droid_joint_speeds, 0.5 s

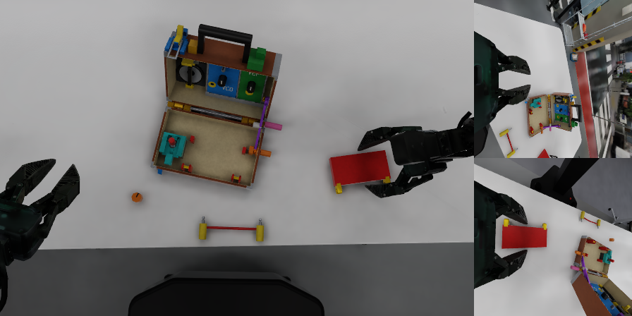R joints -91 -50 138 -69 -43 -21 45, 433 -271 16, -8 50 -87, 99 16 1, 72. L joints -7 104 -37 -144 96 5 35, 395 273 187, 70 -16 -70, -24 -97 -1, 30. Camera 303 -1 843, 17 -1 -98, 2 -100 2

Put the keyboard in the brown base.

[0.01, 0.01, 0.00, 0.00, -0.01, 0.02, -0.01, 0.81, 0.00, 0.00, 0.00, 0.00, 0.00, 0.00, 0.00, 0.69]
